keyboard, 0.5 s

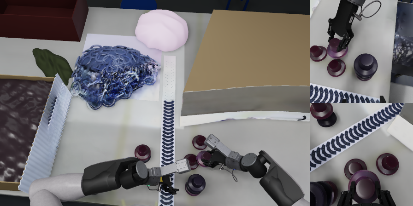R 251 1107 342, -45 82 36, 62 -1 79, 40. L 93 1059 227, 56 82 10, 19 -1 -98, 70. Camera 1222, 1 87 49, 100 -2 0

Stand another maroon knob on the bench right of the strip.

R> d30 f20 w1 e2 x20 L> d40 r7 s1 e1
